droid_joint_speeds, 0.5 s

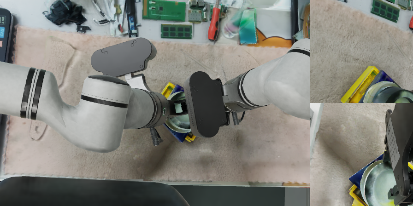R joints 32 81 -116 -108 -114 -93 130, 253 -219 65, -2 10 -99, 97 23 0, 40. L joints -78 -113 143 86 126 59 -294, 240 -157 75, 11 -44 -89, 20 -87 46, 46. Camera 140 2 864, 14 -15 -98, 3 -99 15

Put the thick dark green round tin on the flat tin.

[0.00, -0.11, 0.09, -0.02, 0.12, -0.04, -0.05, 0.36, 0.02, 0.11, -0.02, 0.20, -0.02, 0.08, -0.08, 0.30]
